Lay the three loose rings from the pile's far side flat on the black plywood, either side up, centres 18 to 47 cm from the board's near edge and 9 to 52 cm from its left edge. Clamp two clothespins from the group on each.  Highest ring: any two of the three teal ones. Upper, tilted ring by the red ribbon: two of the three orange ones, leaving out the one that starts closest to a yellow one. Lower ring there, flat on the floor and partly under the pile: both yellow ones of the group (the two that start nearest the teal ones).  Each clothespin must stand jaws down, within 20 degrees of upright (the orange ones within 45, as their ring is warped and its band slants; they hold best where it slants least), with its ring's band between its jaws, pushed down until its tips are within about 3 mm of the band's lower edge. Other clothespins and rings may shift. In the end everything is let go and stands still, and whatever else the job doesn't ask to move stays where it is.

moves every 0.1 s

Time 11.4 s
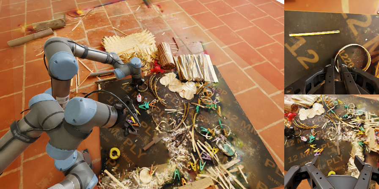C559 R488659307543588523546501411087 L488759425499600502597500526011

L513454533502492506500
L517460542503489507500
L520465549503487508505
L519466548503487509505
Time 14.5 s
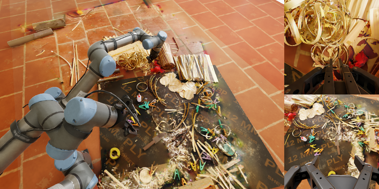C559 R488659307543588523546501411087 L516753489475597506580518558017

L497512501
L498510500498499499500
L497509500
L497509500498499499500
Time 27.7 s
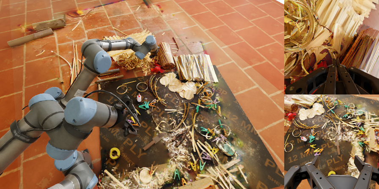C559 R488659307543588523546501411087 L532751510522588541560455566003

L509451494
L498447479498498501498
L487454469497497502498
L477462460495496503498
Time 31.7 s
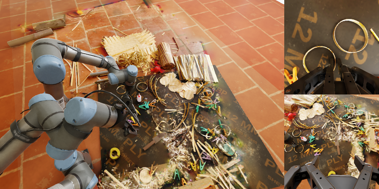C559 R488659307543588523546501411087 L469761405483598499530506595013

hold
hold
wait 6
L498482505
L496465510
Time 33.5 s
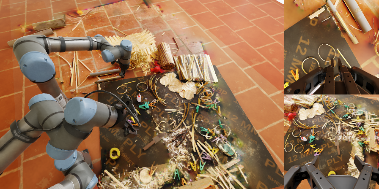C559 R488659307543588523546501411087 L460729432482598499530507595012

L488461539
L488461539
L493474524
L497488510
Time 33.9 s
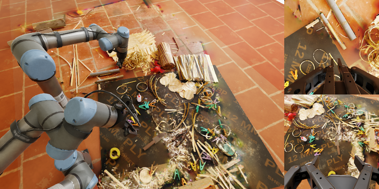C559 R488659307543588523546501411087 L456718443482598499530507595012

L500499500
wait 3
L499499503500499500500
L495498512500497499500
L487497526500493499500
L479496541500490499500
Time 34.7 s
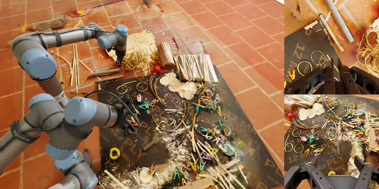C559 R488659307543588523546501411087 L453717449483599498525506597012

L470494553500486499500
L461494563500483498500
L449493571500480498500
L437492576501478498500
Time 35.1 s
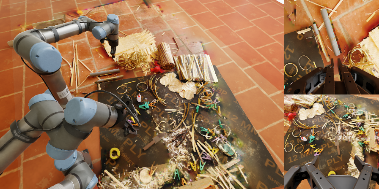C559 R488659307543588523546501411087 L438715473486599495504506600012

L424491579501476498500
L411491578501474498500
L398490576501473497500
L386490569501472498500
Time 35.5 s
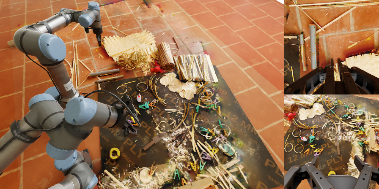C559 R488659307543588523546501411087 L404711501491599493471504596012

L376489561502471498500
L367489551502470498500
L359489538503470498500
L355489525502470498500
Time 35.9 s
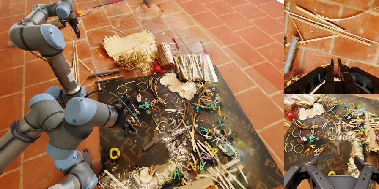C559 R488659307543588523546501411087 L362707518495600493441503581012

L354489510502470499500
L356489497502471499500
L360490483503472499500
L367490473503474499500
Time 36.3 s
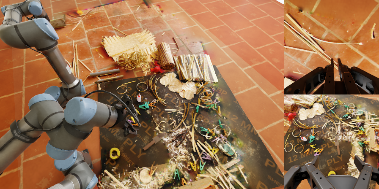C559 R488659307543588523546501411087 L302703518499600495414502550012

L376491463503475499500
L387491457502477500500
L401492454502479500500
L415493454502481500500
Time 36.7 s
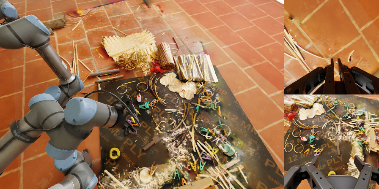C559 R488659307543588523546501411087 L262699502500600498403501524012

L430494457502484500500
L444496462501487500500
L460497472501491500500
L476499482500494500500
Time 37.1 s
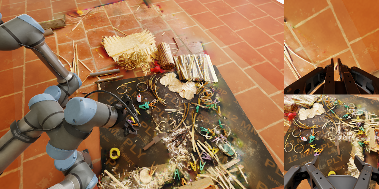C559 R488659307543588523546501411087 L242698490500600500400500508012

L490499493
L497500499
hold
hold
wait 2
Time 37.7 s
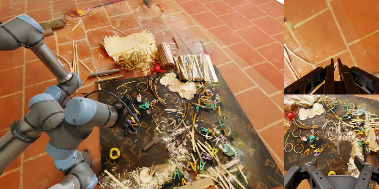C559 R488659307543588523546501411087 L241698489500600500400500507012

R497493510500505498481
R494486519501509495481
R491480527502512493462
R491480526502512493477
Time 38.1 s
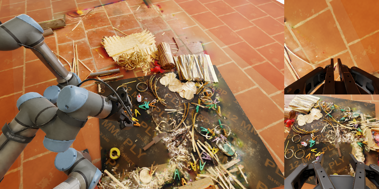C559 R486654314550585518536499407060 L241698489500600500400500507012

R494487517501508496480
R498494507500503498500
hold
hold
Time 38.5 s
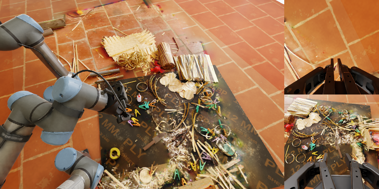C559 R485652317553583516531499405048 L241698489500600500400500507012

hold
R501503504
R504513516500502501500
R508528533499505501500
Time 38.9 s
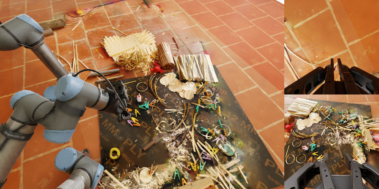C559 R486654320553583515530499405048 L241698489500600500400500507012

R510544549499507502500
R508559561498508501500
R504572568498509501500
R497583572498510499500
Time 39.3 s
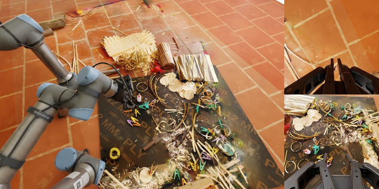C559 R489676342553584508519497402048 L241698489500600500400500507012

R490592569498511498500
R482598563498511496500
R476600554499510495500
R472597544500509493500
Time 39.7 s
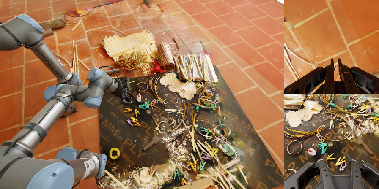C559 R483712365558581499506495400048 L241698489500600500400500507012

R470592532501508492500
R470584521501507491500
R472574511502506492500
R475562505503504492500
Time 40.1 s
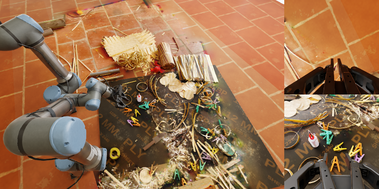C559 R473739373565576495497496400048 L241698489500600500400500507012

R480549500503503493500
R485535498502502494500
R492521498501501497500
R496509499
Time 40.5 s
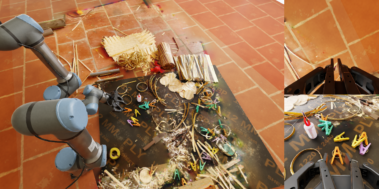C559 R467754372571571496494500400048 L241698489500600500400500507012

R499502499
hold
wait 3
R501506499
R501512498
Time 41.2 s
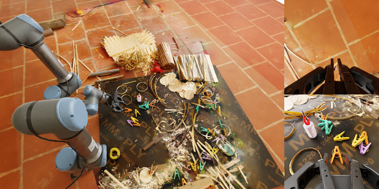C559 R467754372571571496494500400048 L241698489500600500400500507012

R501511499
R501509499
R501508499500501500500
R501510498
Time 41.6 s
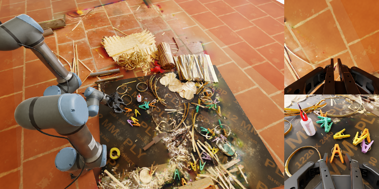C559 R467758372571571496494500400048 L241698489500600500400500507012

R501509498
R501508498
R501507499
R501504499500500500460
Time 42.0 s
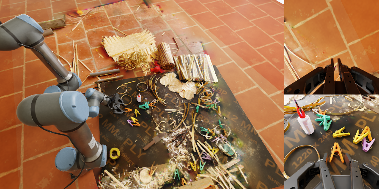C559 R467761371570571495494500400048 L241698489500600500400500507012

R501502499500500500460
R501500499500500500460
R501500500500500500469
R500500500500500500483
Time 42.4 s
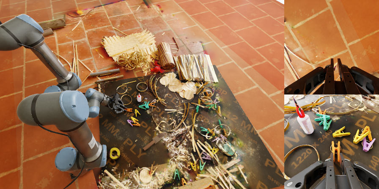C559 R468761371570571496494500400017 L241698489500600500400500507012

R500500500500500500483
R500500500500500500483
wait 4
R500482503500501502490
R500465507500502505490
R499461516502505512490
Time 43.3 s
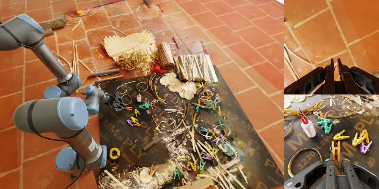C559 R468754373567574494492500400017 L241698489500600500400500507012

R499472522503507517490
R498479526503509520490
R498478526503508520490
R498478526503508520490
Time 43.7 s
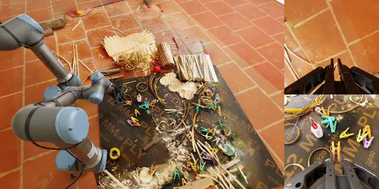C559 R467745382547588492482501402017 L241698489500600500400500507012

R499479526503508521490
R499479526502508521490
R499479526502508520490
R498479526503508520490
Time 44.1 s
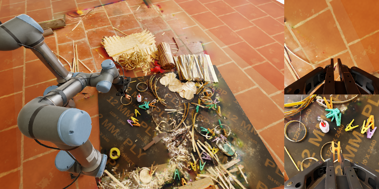C559 R466737392521597492472498404017 L241698489500600500400500507012

R498479526503508520490
R498479526503508520490
R499479527502508520490
R499479527503508520490
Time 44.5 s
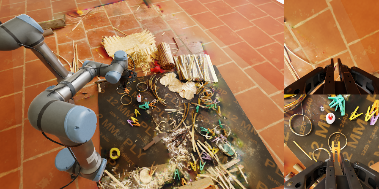C559 R466729402495600495463493407017 L241698489500600500400500507012

R499479527503508521490
R499487516502505513490
R500495507500502506490
hold
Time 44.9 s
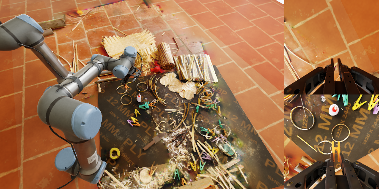C559 R466724407480598498459490409017 L241698489500600500400500507012

hold
hold
hold
R498503503500501502490
R495511510501503507490
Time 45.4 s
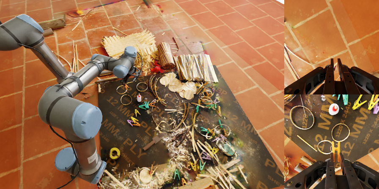C559 R465725408479598498459489409017 L241698489500600500400500507012

R492521520501505515490
R491529530502508522490
R493532536502510527490
R496533538503512529490
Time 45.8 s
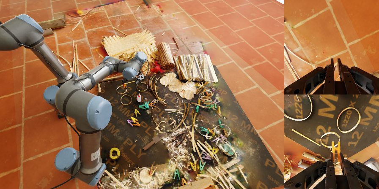C559 R462735419452588504454479414017 L241698489500600500400500507012

R501531538504512529490
R505527534505511526490
R508520527504510520490
R506513516502507513490
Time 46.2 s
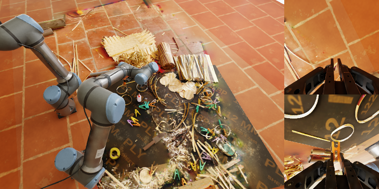C559 R464744431429569517451469419017 L241698489500600500400500507012

R503506507501503506490
R501502502
hold
hold
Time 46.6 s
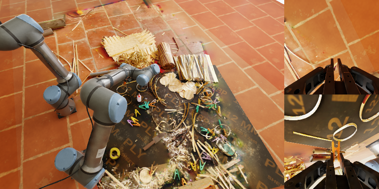C559 R464745432427566518451468419017 L241698489500600500400500507012

hold
R501506499
R501511499
R501513499
R501512499
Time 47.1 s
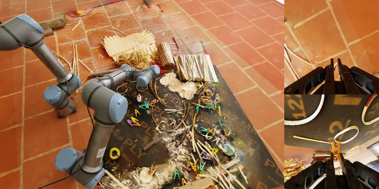C559 R464748432427566518451468419017 L241698489500600500400500507012

R501509498
R500508498
R500507499500499499490
R500507499
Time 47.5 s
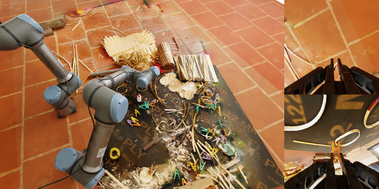C559 R464751431427566518451468419017 L241698489500600500400500507012

R500505500500499500514
R500503500500500500507
R500505500500500500511
R500505499
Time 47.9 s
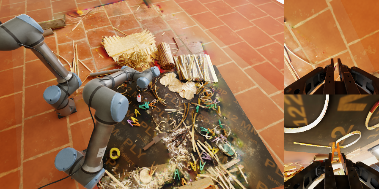C559 R464752431428566518451469419027 L241698489500600500400500507012

R500505499500500500505
R499505499
R500503500499500500528
R500501500499500500525
